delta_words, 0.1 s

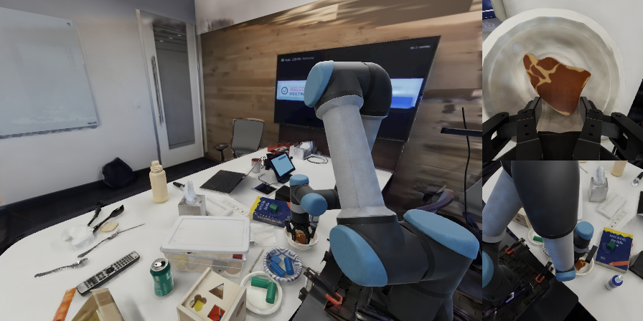R 275 637 687, 12 99 -8, 85 -14 -51, 47. Camera 684, 0 36 93, 100 -1 0

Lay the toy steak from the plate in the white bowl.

R down 7 away 1 tipaway 0 close 39
